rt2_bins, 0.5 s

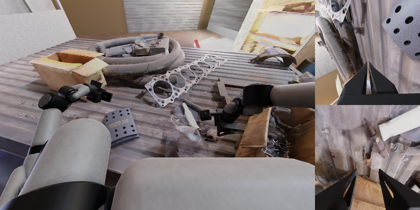R 334 -230 92, -1 -1 -100, 98 -17 0, 52. L 533 343 145, 63 -32 -71, -63 32 -71, 4. Base. Camera 65 61 536, 70 0 -72, 0 -100 0

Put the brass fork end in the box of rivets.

0 126 127 107 130 126 115 103 128 128 128 128 128 128 241 128 128 128
